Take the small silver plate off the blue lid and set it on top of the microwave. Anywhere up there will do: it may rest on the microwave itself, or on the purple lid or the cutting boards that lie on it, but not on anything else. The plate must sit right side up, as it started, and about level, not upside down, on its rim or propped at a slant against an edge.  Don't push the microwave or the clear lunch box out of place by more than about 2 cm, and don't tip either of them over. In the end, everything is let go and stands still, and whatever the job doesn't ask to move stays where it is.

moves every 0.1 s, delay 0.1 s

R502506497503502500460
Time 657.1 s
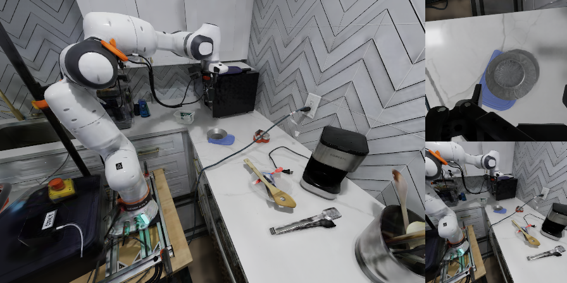C535 R492582459492600502481497598088e412516372

R503512495506504499460
R506524490512507499460
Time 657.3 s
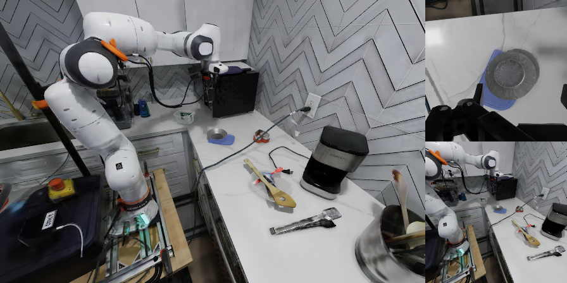C535 R492582459492600503481496598081e412516372

R507532483516510499460
R507538477519511498460
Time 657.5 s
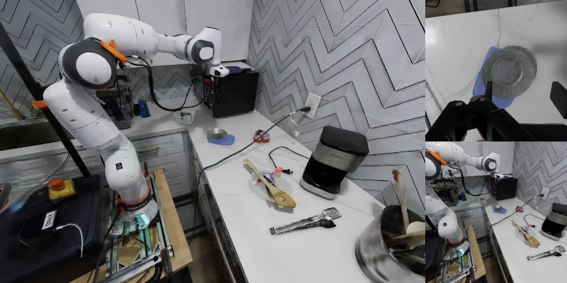C535 R494586460493599508485491598062e411516371

R507540472521512497467
R505541472522512496476
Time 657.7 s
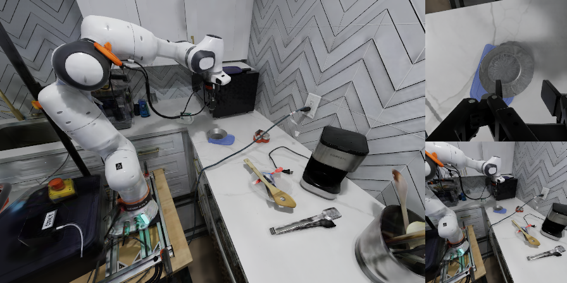C535 R497593457494598521492479597039e407516368

R504542472522513496485
R503543473522513496494
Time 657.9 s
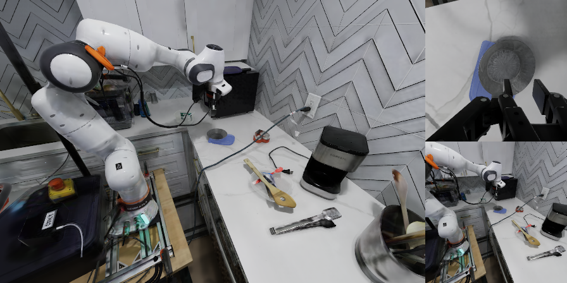C535 R498598455496596529496471596027e404516366

R503543475522513496500
R503543478521513496500
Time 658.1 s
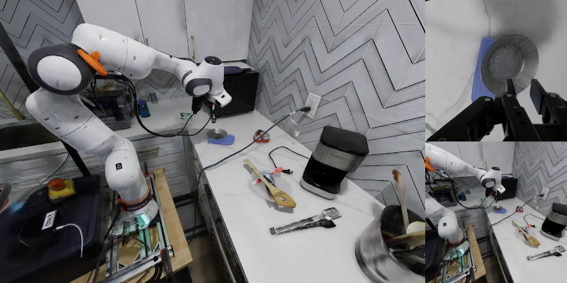C535 R500605452500592539503461592024e402517363

R502539482520511497500
R499529487515508497500
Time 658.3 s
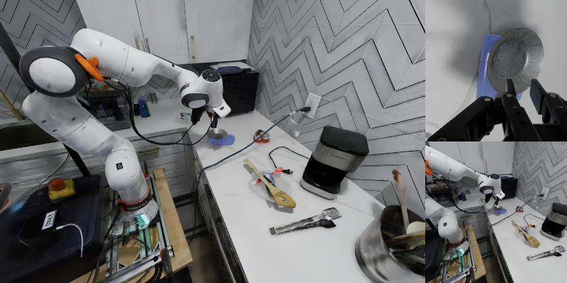C535 R501613449505586551510449585024e401517360

R499523491513507497500
R499518495511506497500
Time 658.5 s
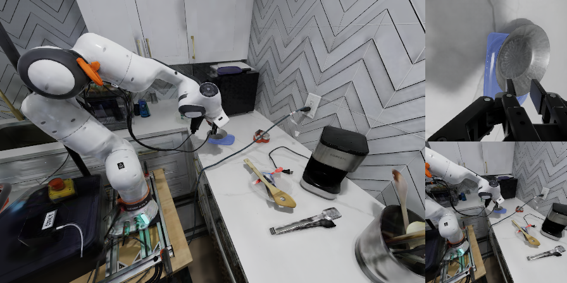C535 R502617447507583555512444582024e401517359

R500516497511505497500
R500515497509504498500
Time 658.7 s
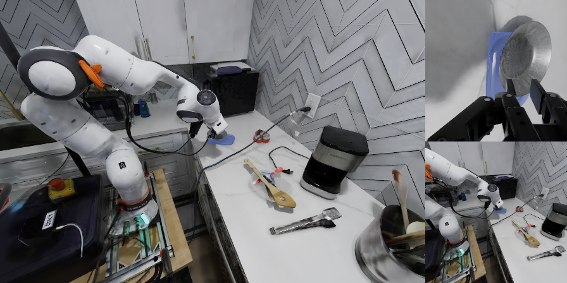C535 R502620447510580559514440578024e402517358

R501511497506503498500
R502510498503501499500
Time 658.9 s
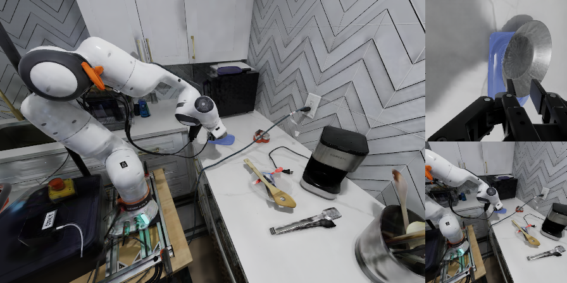C535 R501622447512577563516436575024e403517357

R502508500
R502509501
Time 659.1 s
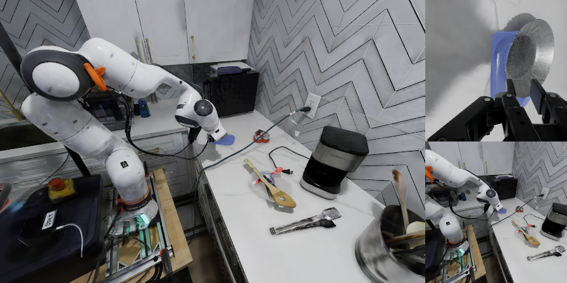C535 R502623446513576564516435574024e404517357

R502510502
R503510502
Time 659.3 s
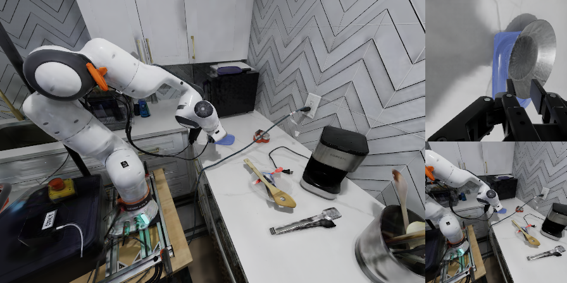C535 R501625446513576564516435574024e405517358

R503509502
R503506501
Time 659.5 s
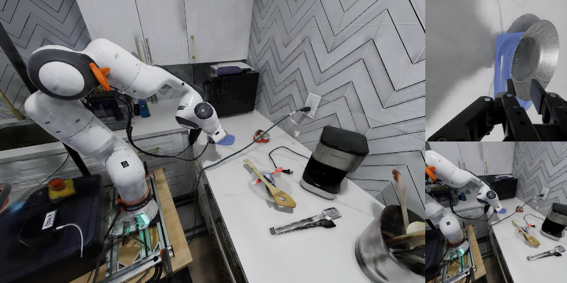C535 R501627447512576564516435574024e406516359

R503502501
R503500501
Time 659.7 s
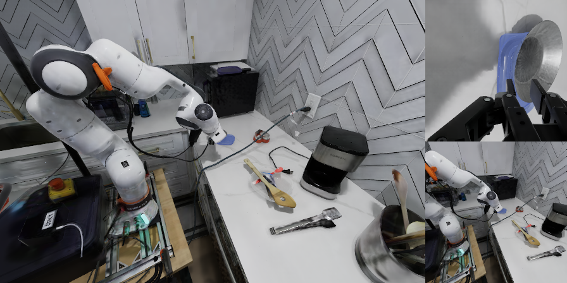C535 R501628446512576563517435574024e407516359

R504498501
R504498502
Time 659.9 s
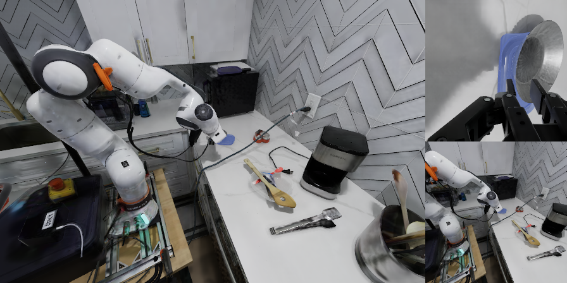C535 R501628446512576563516435575024e407516359

R503498502
R503498502
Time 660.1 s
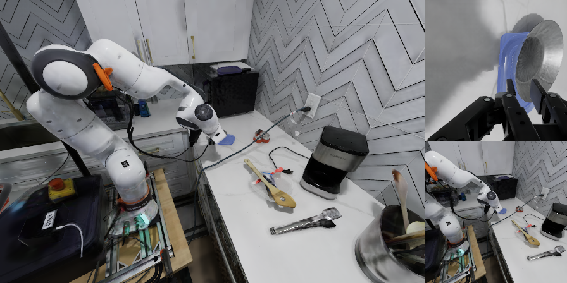C535 R502628446513576564516435574024e407516359

R502499501
R502499501
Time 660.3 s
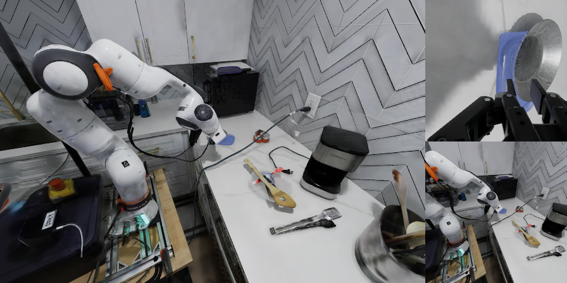C535 R502627447513576564516435574024e407516359

hold
hold
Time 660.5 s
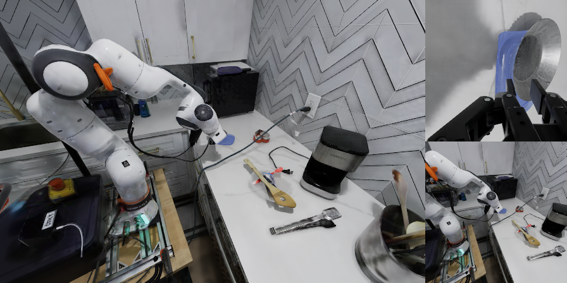C535 R502627447513575564516434574024e408516359

hold
hold
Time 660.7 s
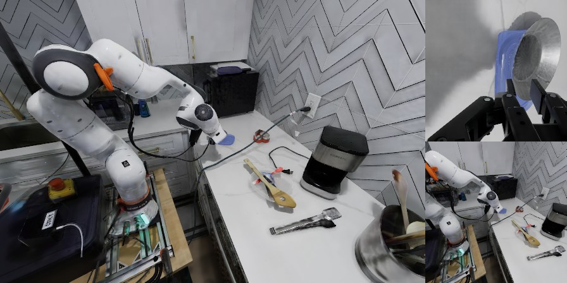C535 R502627447513576564516434574024e408516359

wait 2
R499508505
R498514510
R499515510
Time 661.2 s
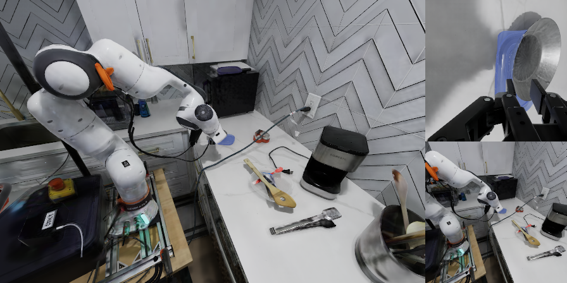C535 R502628448514575565516434573024e409516360

R500517511
R502516511
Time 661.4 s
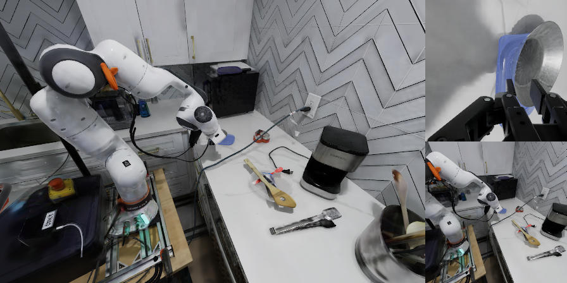C535 R501630449513575565516434574024e410516361

R503514511
R503512510
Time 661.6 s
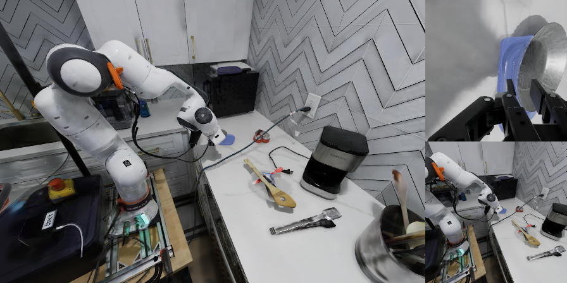C535 R501632450513575564516434574024e412516363

R502510508
R502508507
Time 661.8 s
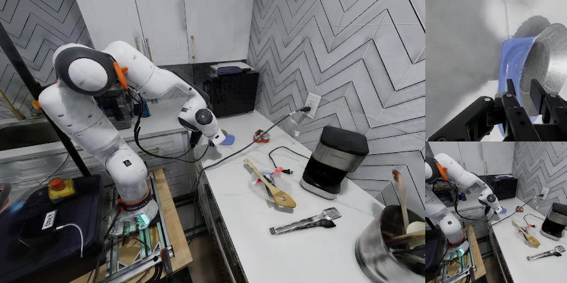C535 R502634452513575564516434574024e414516365

R502507507
R502507507
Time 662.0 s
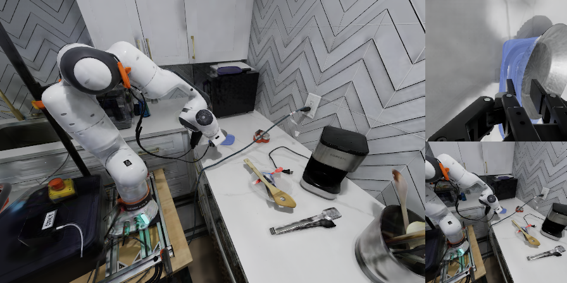C535 R502635453513575564516434574024e416516366

R502507507
R502505505
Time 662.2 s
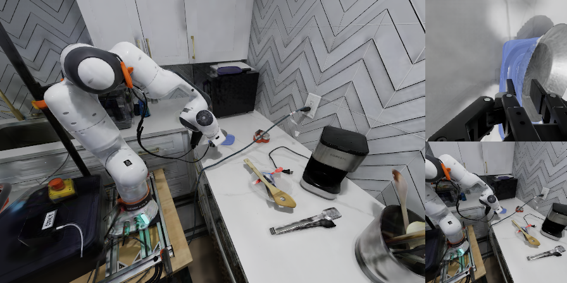C535 R502636454513575564516434574024e417516367

R501503503
R501501502500501499476
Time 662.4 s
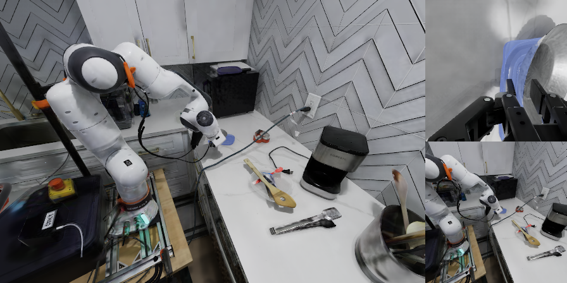C535 R502637454513576564516434574024e418516369

R500500502500501499476
R499499501500500499479
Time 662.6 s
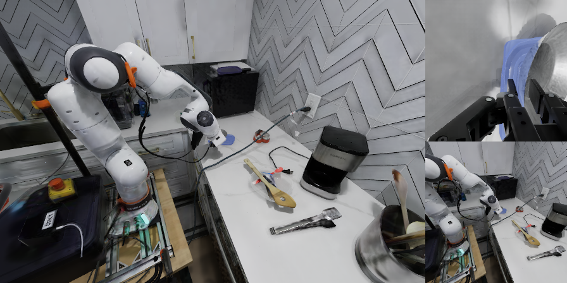C535 R503638454513575564516434574017e418517369

R499499501500500500488
R499500500500500500495
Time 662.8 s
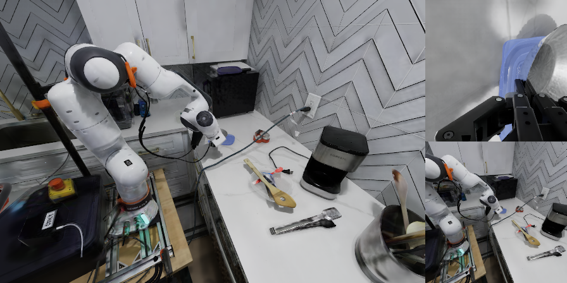C535 R503637455514575564516434574006e418517369

R499500500500500500495
R499500500500500500495
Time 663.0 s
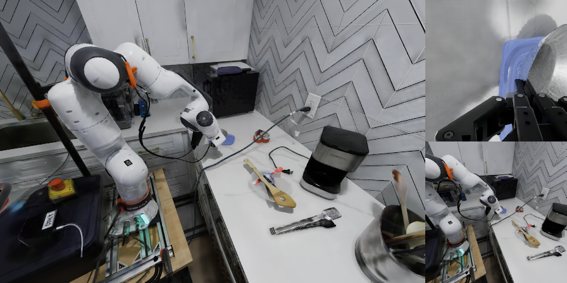C535 R503637455514575564516434574006e418517369

hold
hold
hold
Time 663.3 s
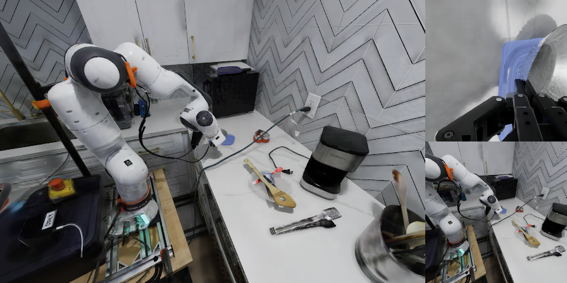C535 R502637455514575564516434574006e418517369

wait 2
R500488499
R500476499
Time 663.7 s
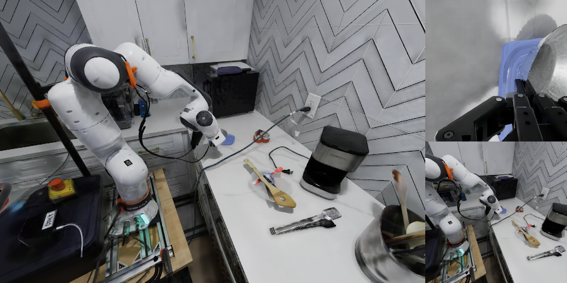C535 R502637455514575564516434574005e418517369

R500457500
R499439501
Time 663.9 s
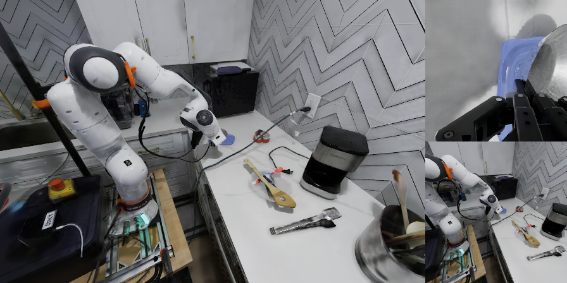C535 R503636455514576564515435574005e417516368

R498427503502503500495
R495421504503504501495
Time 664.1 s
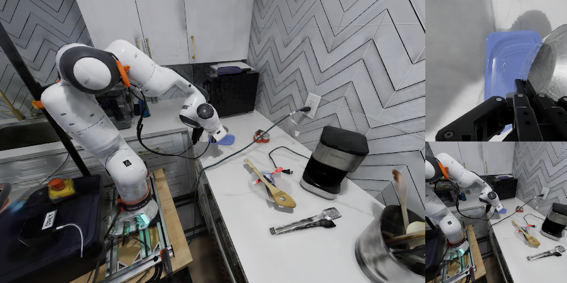C535 R504628455515576563515435575005e413516365

R493422505503504501495
R492425506502504502495
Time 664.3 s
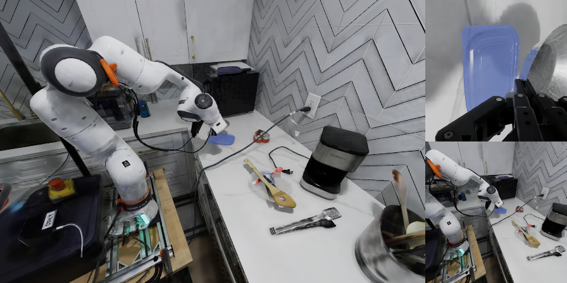C535 R505614457518575564516434573005e406517360

R494428508502504502495
R496430509501505502495
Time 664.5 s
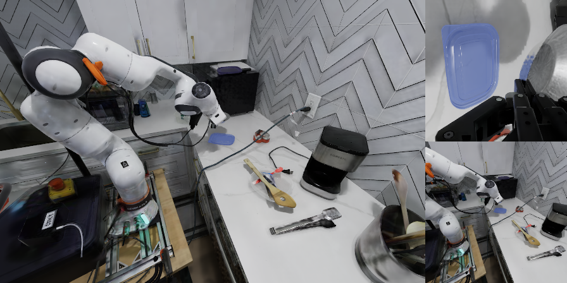C535 R505606458520574564517433572005e401517358

R498432512500505502495
R499434515500505503495
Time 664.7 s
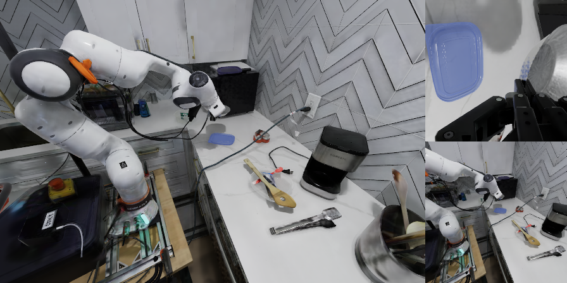C535 R505595460522573565518432571005e397518356

R501435519500505503495
R503437521499505503495
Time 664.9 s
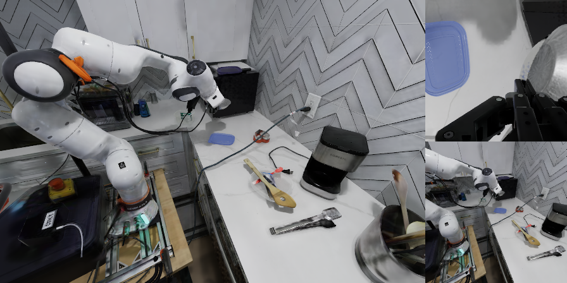C535 R505585463523572565519431570005e394518356

R505439525499505503495
R507441529499505503495
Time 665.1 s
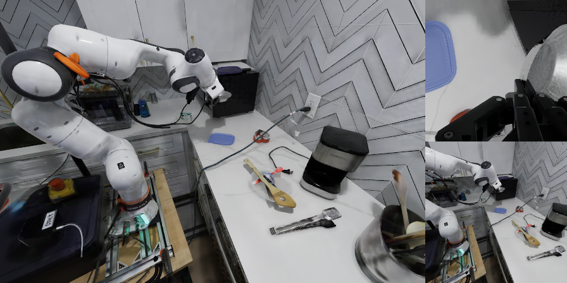C535 R506576466525572565521430569005e393519357

R509445535499505503495
R512449539498506503495
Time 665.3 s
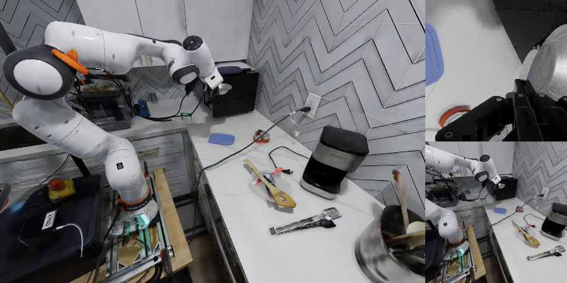C535 R506566471527571565522430568005e393518359

R516454545498506503495
R518457549498506503495
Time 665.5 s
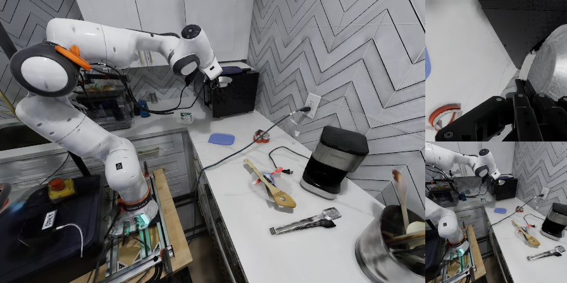C535 R506558477529571565523429567005e394518362

R519464549498505503495
R520470547499505503495
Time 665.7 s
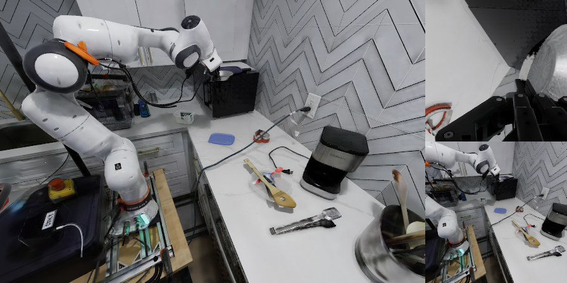C535 R508552484531570564524429566005e398517366

R519477541499505504495
R519481540499505504495
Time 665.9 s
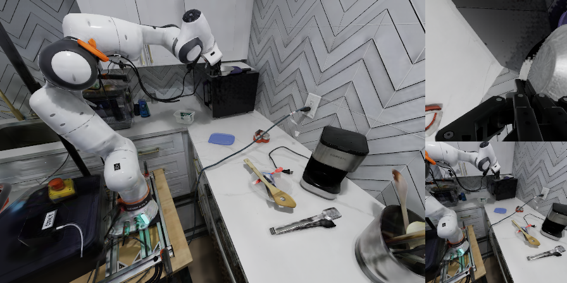C535 R510547491532570564525429566005e402517369

R518482541498505503495
R517484540498504503495
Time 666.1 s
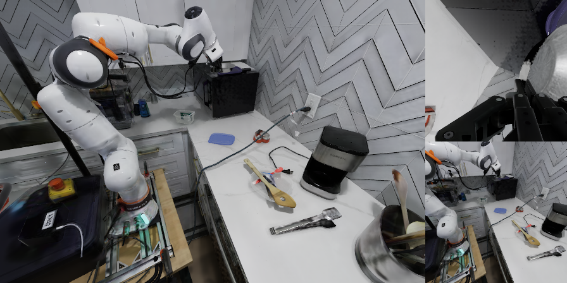C535 R512544498533570563527429565005e408517373

R517486543498503503495
R518488544499503503495
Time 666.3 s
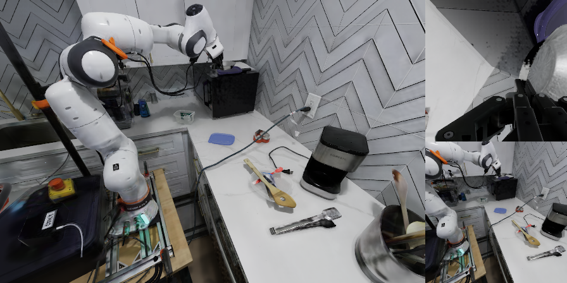C535 R513543503534570563527429565005e412517376

R517490536499502503495
R518493538499502503495
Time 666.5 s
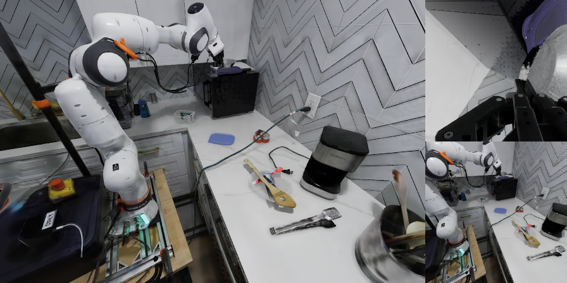C535 R514541509534570563528429565005e417518379

R519494540498502503495
R516495533498502503495
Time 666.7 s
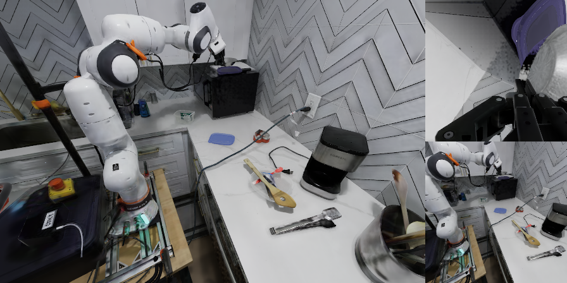C535 R517540516534570562528429565005e424519382

R515497538499502503495
R515498541499502503495
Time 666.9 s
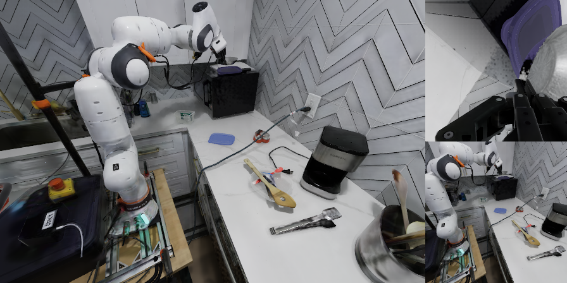C535 R518539520534570562528429565005e428520385

R513499536499502503495
R512501536499501503495
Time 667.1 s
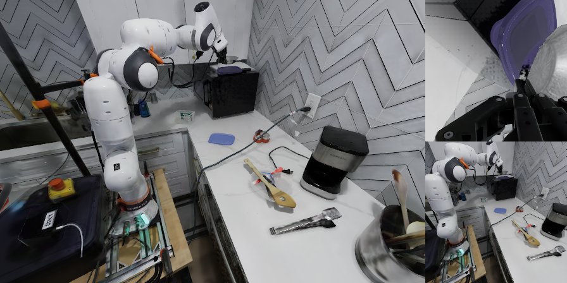C535 R519539525534570563528429564005e432522388

R513502533498501502495
R512502529498502502495
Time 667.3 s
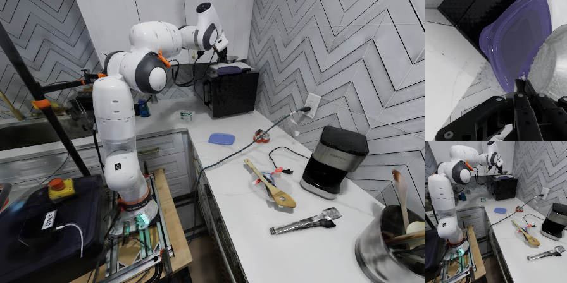C535 R520539530533570563528429564005e437525391

R511503526498502502495
R509503520498503502495
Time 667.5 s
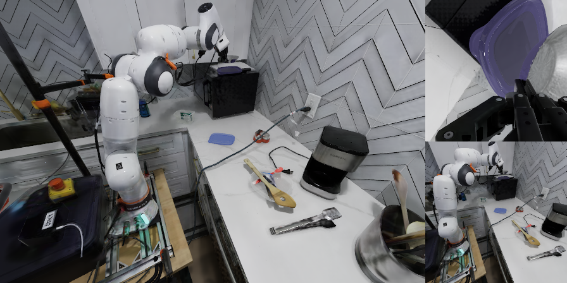C535 R522539535533570563528429564005e441528395

R509503516498503501495
R508503512498503501495
